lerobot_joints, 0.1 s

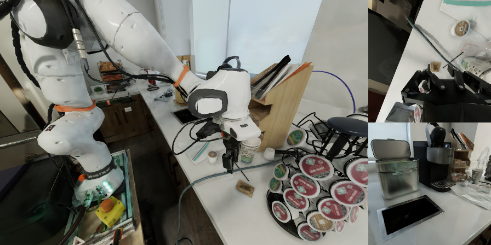R joints -20 11 -12 -124 -2 139 30, 487 -319 96, 3 -10 -99, 88 48 -2, 60. Camera 203 -554 488, 34 80 -49, 90 -43 -8
{"j1.pos": -20.4, "j2.pos": 10.5, "j3.pos": -12.0, "j4.pos": -123.5, "j5.pos": -2.0, "j6.pos": 139.4, "j7.pos": 30.3, "grip.pos": 68}

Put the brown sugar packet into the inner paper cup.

{"j1.pos": -21.4, "j2.pos": 16.1, "j3.pos": -12.5, "j4.pos": -118.9, "j5.pos": -0.3, "j6.pos": 141.5, "j7.pos": 32.5, "grip.pos": 68}
